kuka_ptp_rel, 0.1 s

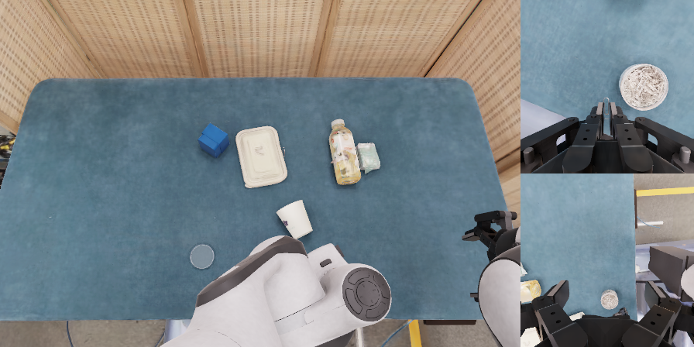R joints -6 -36 -10 -150 -7 114 33, 334 -358 299, -2 0 -100, -100 1 2, 85. L joints -43 14 -12 -140 8 154 -137, 277 -155 61, 1 0 -100, 51 -86 1, 6. Camera 256 -14 853, 36 3 -93, 8 -100 0

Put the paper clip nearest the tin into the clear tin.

L: PTP_REL {A1 0.59, A2 0.59, A3 -0.37, A4 1.61, A5 0.28, A6 -1.10, A7 3.98}
L: GRIP(0.3)
